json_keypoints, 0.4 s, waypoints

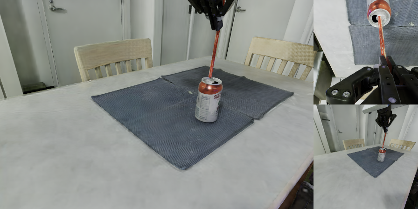R 477 78 270, 1 -55 -84, 100 2 0, 7. Camera 178 510 317, 67 -58 -46, -64 -77 4
{"arm": {"points": [475.1, 143.6, 370.6, 463.2, 77.4, 270.4, 490.0, 78.0, 270.4]}}

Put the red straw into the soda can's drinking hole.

{"arm": {"points": [462.4, 137.4, 374.3, 454.9, 70.3, 274.6, 475.3, 71.3, 274.5]}}
